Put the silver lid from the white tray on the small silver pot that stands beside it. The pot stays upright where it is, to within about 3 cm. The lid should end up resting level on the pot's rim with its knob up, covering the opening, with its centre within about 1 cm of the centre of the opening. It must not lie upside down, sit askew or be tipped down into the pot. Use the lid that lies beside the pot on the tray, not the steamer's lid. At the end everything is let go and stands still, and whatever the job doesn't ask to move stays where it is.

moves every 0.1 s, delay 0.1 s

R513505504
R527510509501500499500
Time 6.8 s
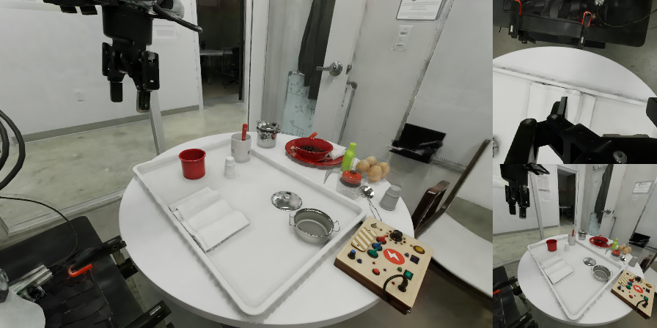C530 R449534360484598485420496559084e399436271

R529510509
R537513510501499498500
R542515512
R547516514501499498500
R538513512
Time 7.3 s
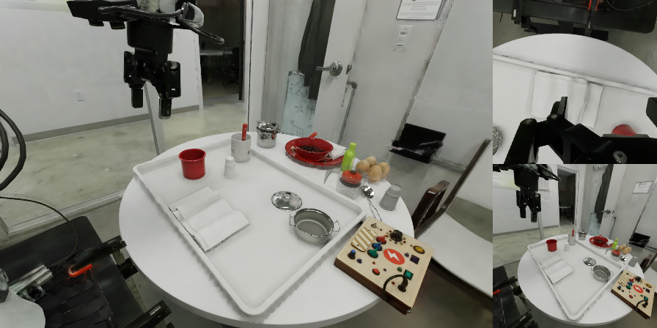C530 R459538364486598488420496560084e403434277

R539514512500499498500
R542515513
R546516514501498497500
R538513511
R539515511
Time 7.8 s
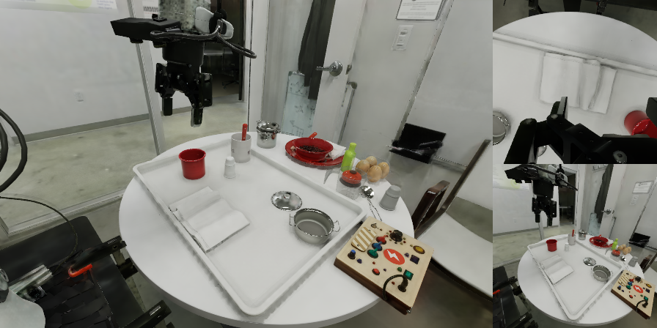C530 R472543369487599490420496560084e412433286

R541516512500499498500
R546518514501499497500
R538515511
R539516511
R541517512500498498500
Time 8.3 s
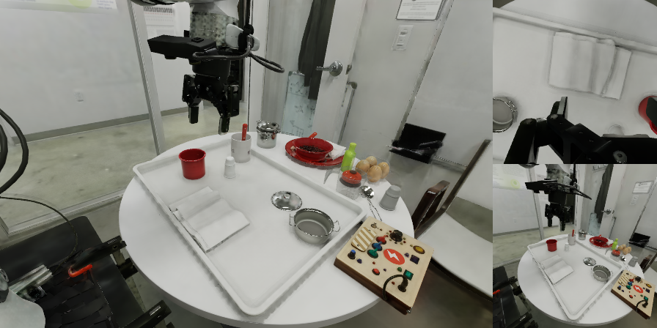C530 R485549373489599491420496560084e420433295

R546519514501498497500
R538516511501498497500
R539519511
R540520511500499498500
R545522513501499497500
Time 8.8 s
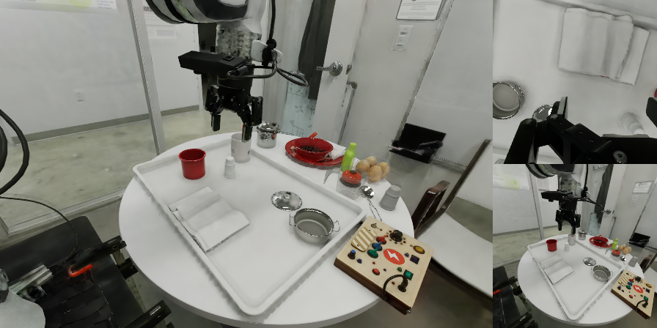C530 R496554377491599493420497560084e428435302

R538518510
R538520510
R539522511500498498500
R544524513501498497500
R536520510500498498500
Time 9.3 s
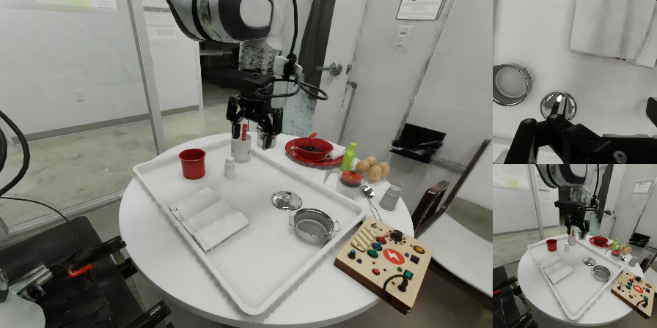C530 R510562382493600495420497560084e438440310

R537523510500498498500
R538526511501498498500
R541529512501499497500
R534524509
R533527510501499498500
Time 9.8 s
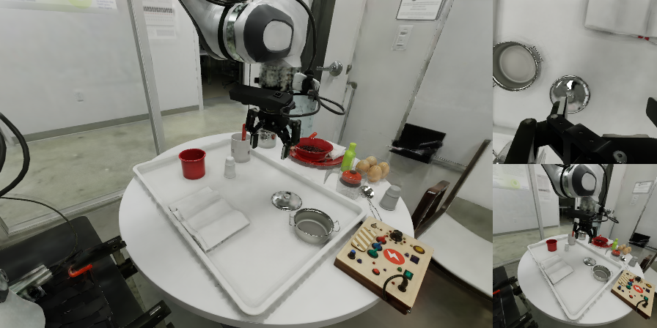C530 R522570386495600497420498560084e447446317

R533530511
R534532511501498498500
R527526508
R522526507501499498500
R518524506
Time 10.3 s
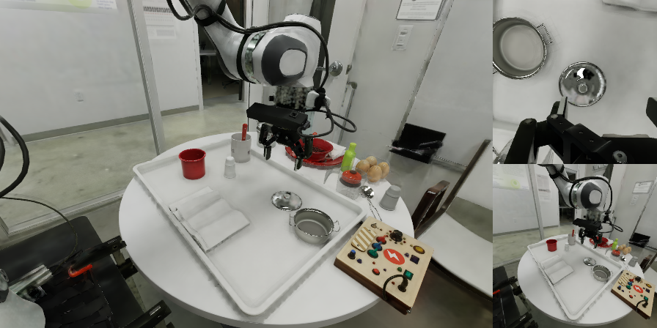C530 R531579388497600498420499560084e454453323

R516522505
R514520504501499499500
R512516503
R510514502
R507512502502499499500
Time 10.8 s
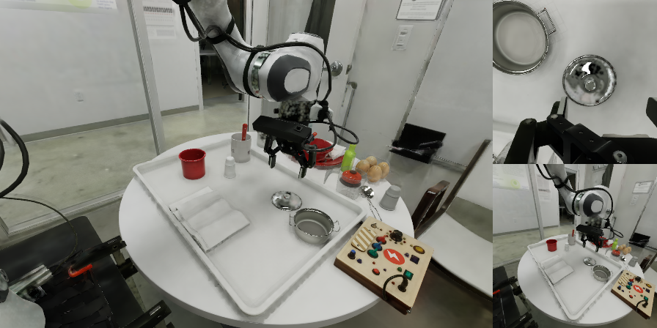C530 R535588390498600498420500560084e458459326

R506511502
R505511501
R504511501
R503511501
R503508502
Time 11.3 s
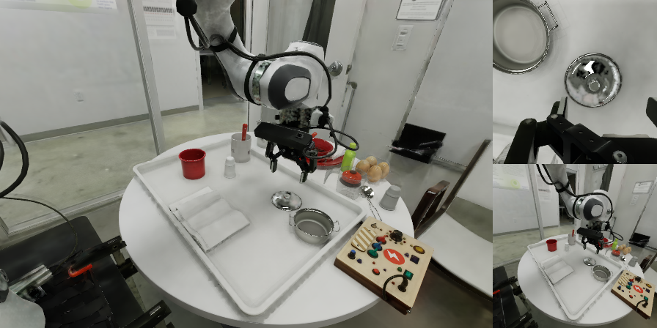C530 R536591390499600499420500560084e460461327

R503505502
R503503502
R502502502
R502502501
R501502501
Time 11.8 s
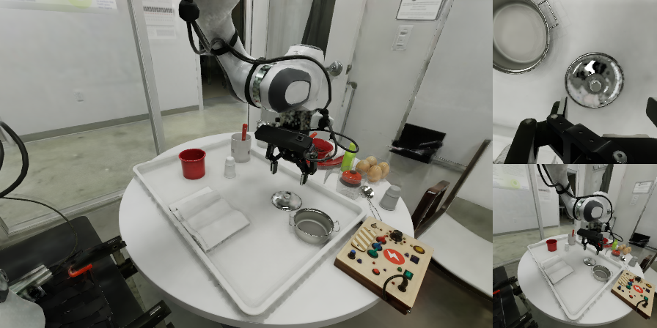C530 R537593390499600499420500559084e461462328

hold
hold
hold
hold
hold
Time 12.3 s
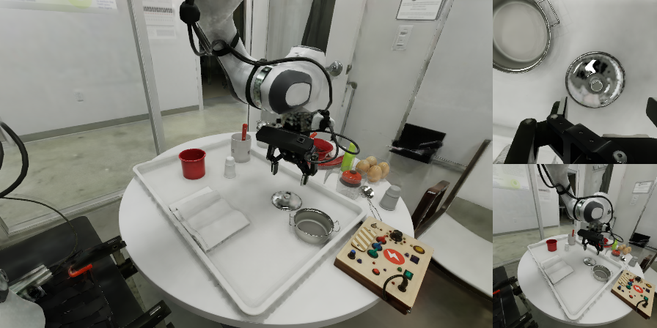C530 R537593390499600500419499559084e461462328

hold
R501510501500500499462
R504521501500500499462
R504530500500500500466
R504535500500500500475
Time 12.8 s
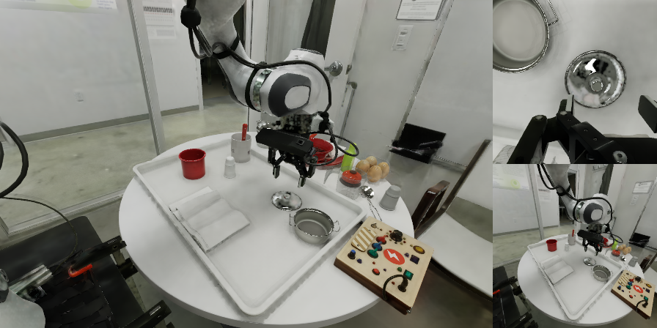C530 R538596391500600500419500559066e462463329

R504532500500500500485
R504527501500500500494
R503519502
R502513502
R502507502500500500460
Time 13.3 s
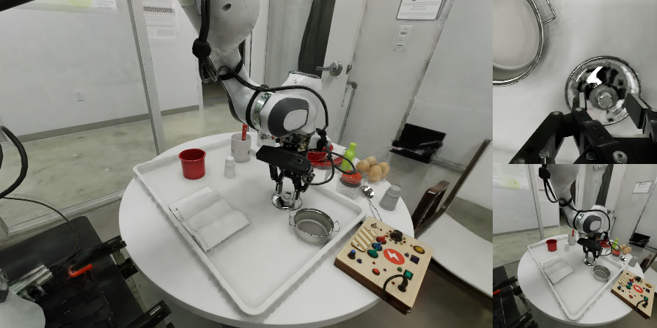C530 R538606390500600500419500559046e465469331

R501502501500500500460
R501500501500500500460
R498502499500500500466
R497503498499500501475
R497504498499500501484
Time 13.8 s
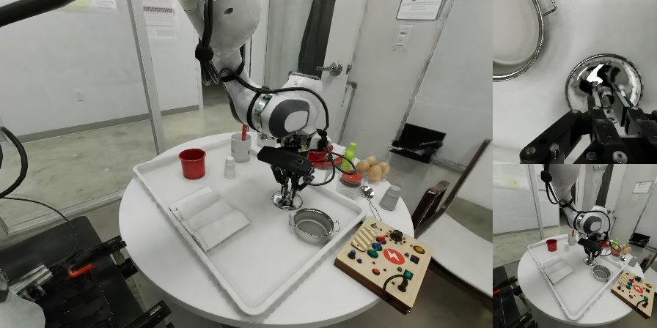C530 R539607392500600501419500559016e466470332

R497504497499500501484
R497503498499500501484
R497503498
R497503498
R497503498
R497503498
R496493497
R495482495
R496467493
R498452492
R502446488
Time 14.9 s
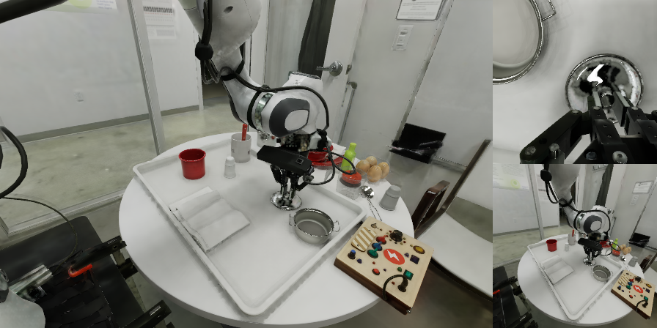C530 R539606391499600500420499559016e465469331

R505445483
R503457483
R501470486
R498479491
R497484495
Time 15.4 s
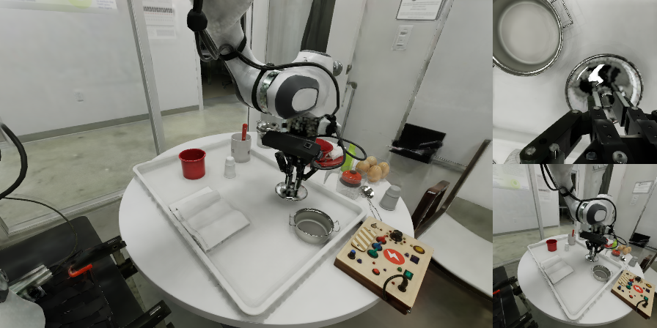C530 R540595388498600500420499560016e463463327

R498484496
R499483497
R500484498
R499488498
R499493497
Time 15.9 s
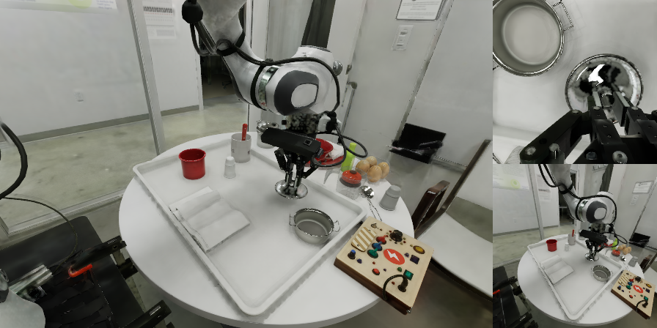C530 R540593387499600500420499559016e462462326

R499499498
R501502498
R502503499
R502503500
R503502501
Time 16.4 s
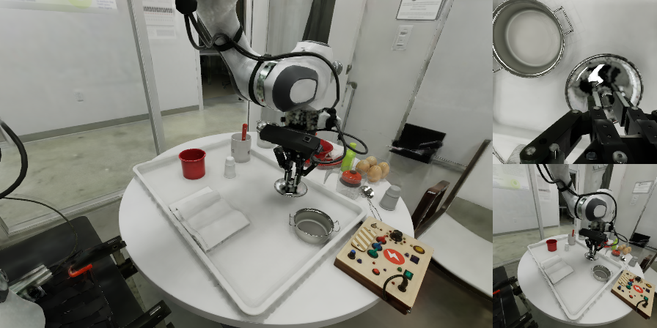C530 R539591386499600500420499559016e461460325

R502502502
R502502502
R503502501
R503502501
R503502501
R503502501
R503501502
R503500502
R507499487
R511499473
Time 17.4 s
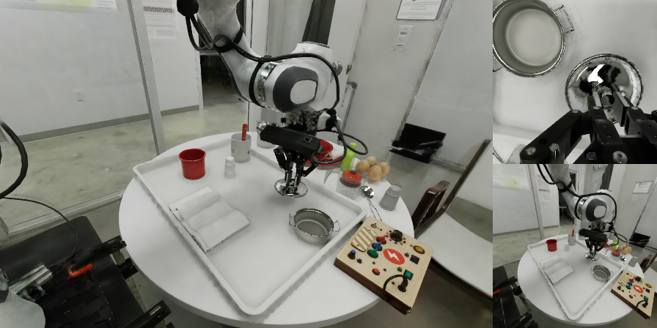C530 R540591386499600500419500559016e461460326

R510499472
R510498464
R509498460
R508497455
R503496466
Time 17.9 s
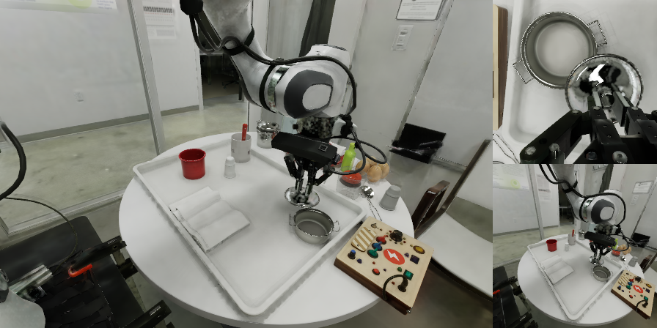C530 R546592375499600498420500559016e463460323

R502495468
R500496472
R500497473
R498497478
R497501484
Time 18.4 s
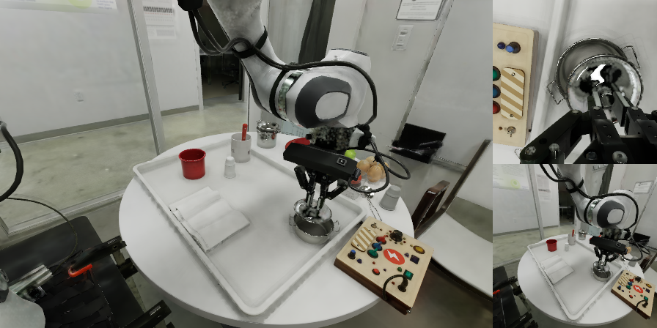C530 R550593364499600498419500559016e465460319

R495504489503500499490
R495506493503500499490
R495505496503500499490
R495505498503500499490
R496507499503501499490
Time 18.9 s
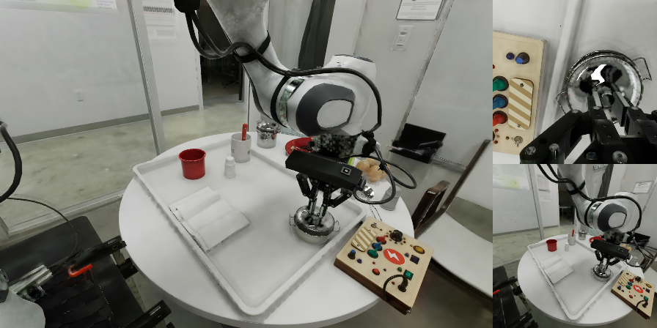C530 R551595360499600498419501559016e466460318

R496508500503501499490
R496508500
R497508500
R497506501
R498505501503501500490
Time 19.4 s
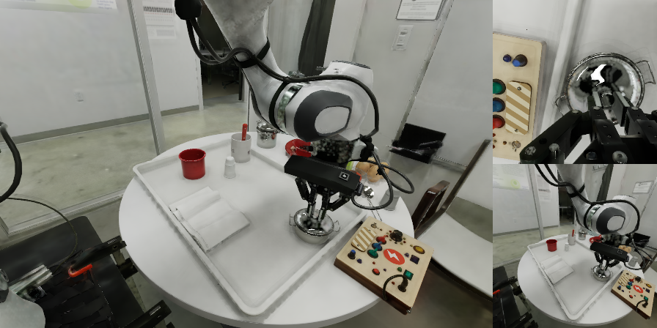C530 R550597360499600498419501559016e467461318

R499503502503501500490
R499502502503501499490
R500501502503501499490
R499500502503501499490
R499500502503501500490
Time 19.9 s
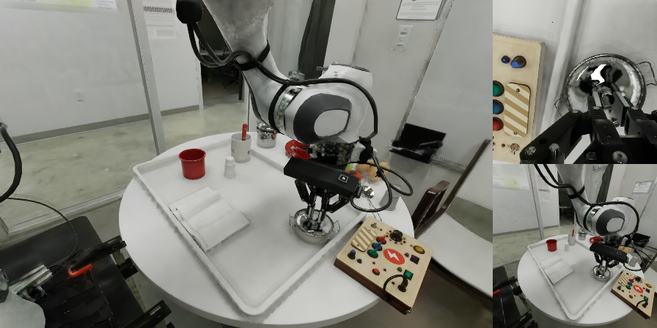C530 R550598359499600497419501559016e467461318

R499500502503501500490
R498501502
R497501502
R497501502
R497500502
R497499501
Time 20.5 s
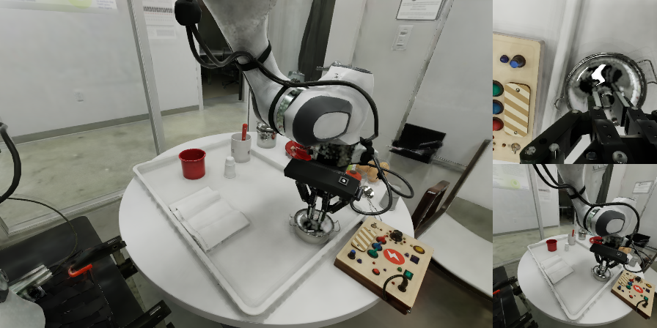C530 R551599360500600500419500559016e467461318

R497499501
R498499500
R498499499
R498499499
R498499499
R498499499500500500517
R498499499500500500517
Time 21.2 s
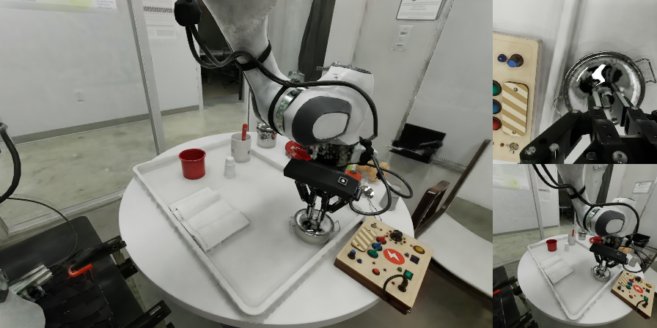C530 R550599360499600500419499559016e467461318

R499499499500500500517
R501499499500500500509
R502498500
R502498500
R502498500
R502499501
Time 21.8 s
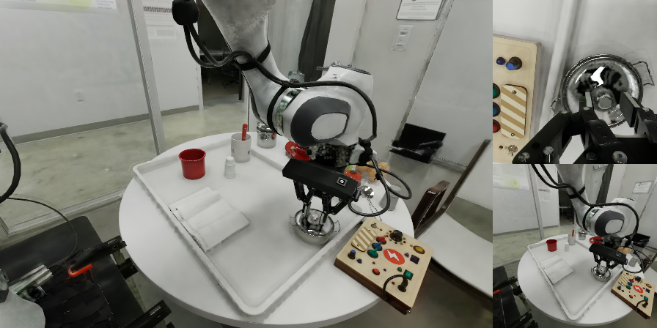C530 R550599360499600500419499559033e467461317

R501499500
hold
hold
R501491500500500500540
R501481500500500500540
R500465500500500500540
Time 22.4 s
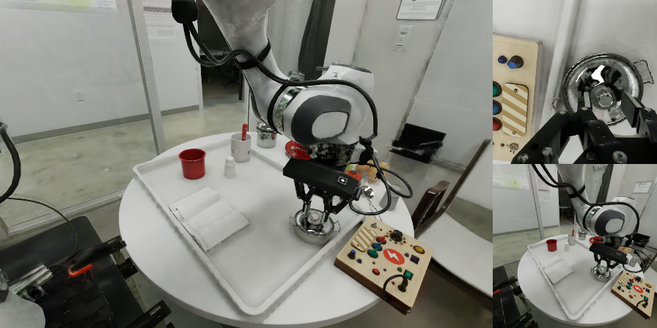C530 R550598360500600501419499559041e466460317

R498453499499500500538
R496450498499500501530
R494452496498500501521
R493469495498500502512
R493485494
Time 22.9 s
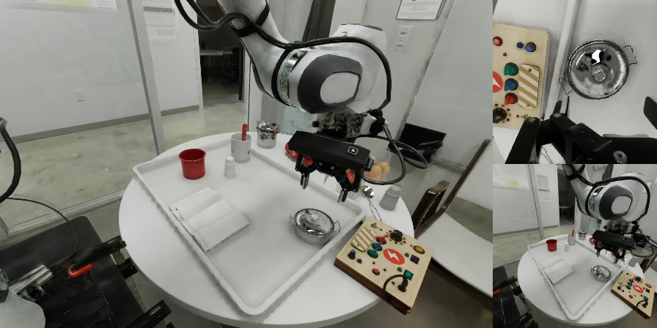C530 R552582362501600502419499559082e461454314

R494498494497500502500
R495503494497500501500
R496504494
R498502495
R500500497
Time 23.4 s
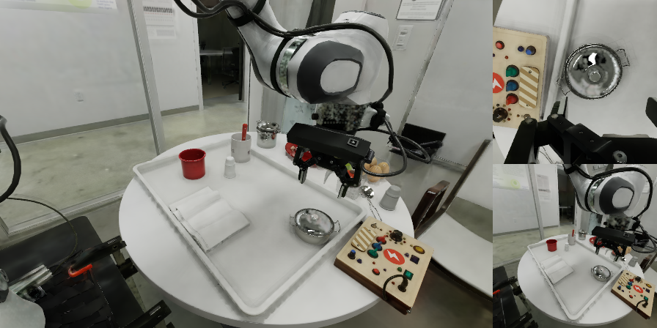C530 R550580361499600502419498559084e460452313

R502499498
R502499499
R502499500
hold
hold
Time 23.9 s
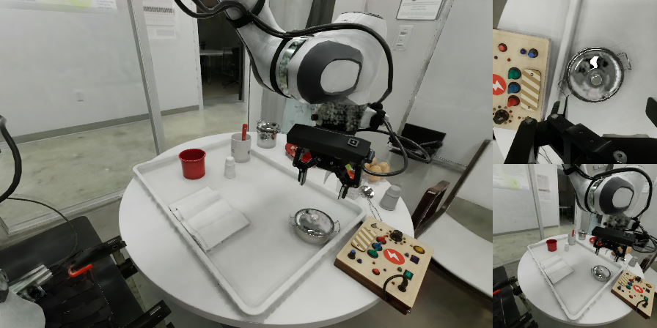C530 R550580360500600500419500559084e459452313

hold
hold
hold
hold
hold
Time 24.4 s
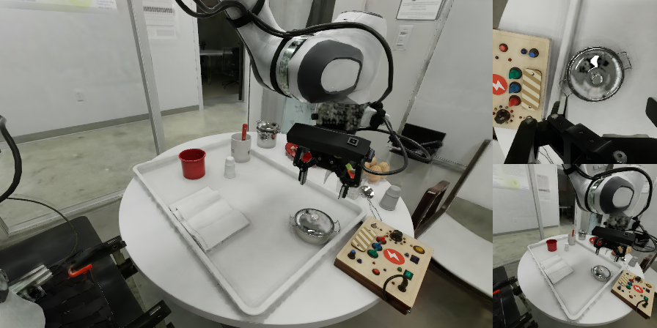C530 R550580360500600500419500559084e459452313

hold
hold
hold
hold
hold
